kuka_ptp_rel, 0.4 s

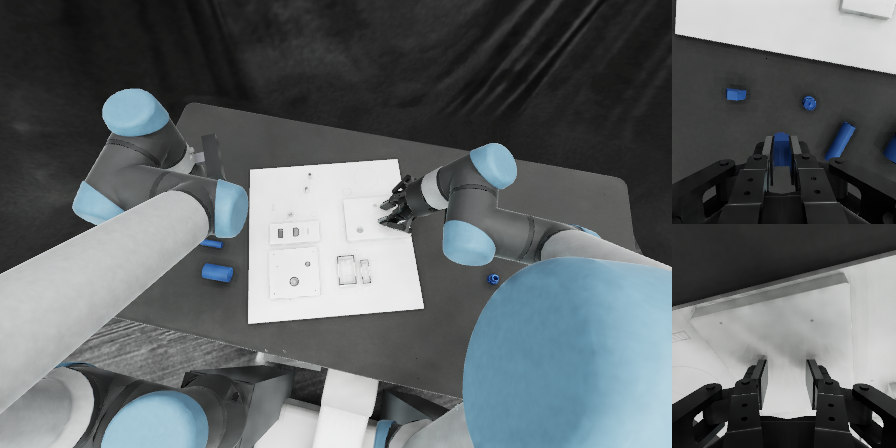R joints -185 -71 126 -142 -60 84, 476 -33 42, 0 50 -87, -100 0 0, 30. L joints -183 -87 131 -133 -90 62, 412 367 88, 0 0 -100, -90 -43 0, 11. Camera 143 26 758, 37 7 -93, 18 -98 0

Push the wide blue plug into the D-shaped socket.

R: GRIP(30.5)
L: PTP_REL {A1 -1.57, A2 0.01, A3 0.28, A4 -0.24, A5 -0.08, A6 -5.66}
L: GRIP(0.2)
